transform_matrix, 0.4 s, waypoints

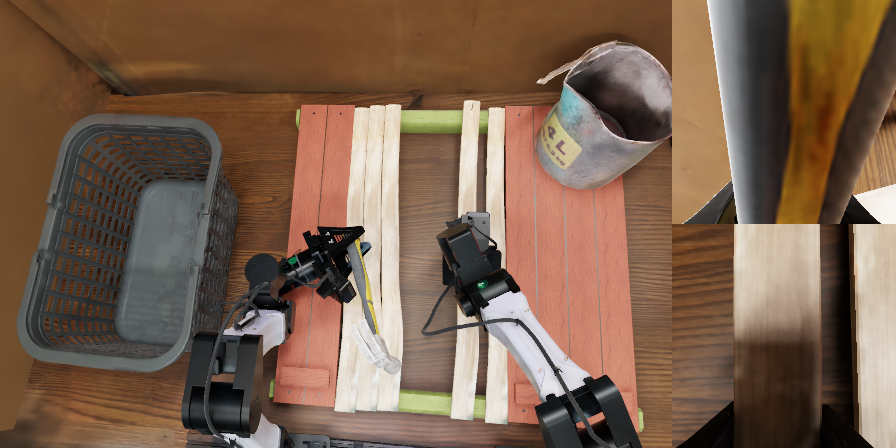R 382 -104 65, 46 -2 -89, -3 -100 0, 35. L 383 94 169, 47 -88 -1, -46 -23 -86, 38. Camera 156 7 1128, 26 13 -96, 4 -99 -13
right matrix: 0.887 -0.032 0.460 0.382 -0.027 -0.999 -0.018 -0.104 0.461 0.004 -0.887 0.065; gripper: 0.035
left matrix: -0.757 -0.457 0.468 0.383 -0.405 -0.233 -0.884 0.094 0.513 -0.858 -0.009 0.169; gripper: 0.038

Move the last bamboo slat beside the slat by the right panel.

right matrix: 0.886 -0.023 0.462 0.383 -0.019 -1.000 -0.014 -0.103 0.463 0.003 -0.887 0.052; gripper: 0.000
left matrix: -0.757 -0.456 0.467 0.383 -0.405 -0.233 -0.884 0.094 0.512 -0.859 -0.008 0.170; gripper: 0.000
